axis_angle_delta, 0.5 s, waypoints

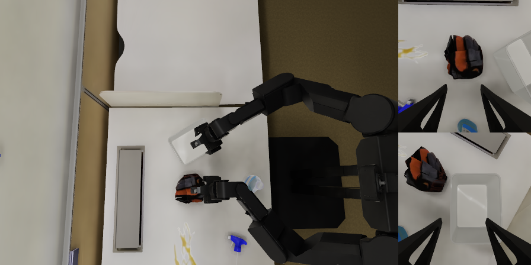R 530 -179 154, 40 23 -89, 50 -87 0, 84. L 522 20 142, 40 1 -92, 1 -100 -1, 64. Camera 555 -14 1367, -1 -17 -98, -100 2 1

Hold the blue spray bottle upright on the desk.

right position: 0.3 0.9 0.2; rotation: 0.77 -0.13 0.62 0.8; gripper: 8.5
left position: 1.0 0.2 0.0; rotation: 0.27 -0.51 0.81 0.6; gripper: 6.5
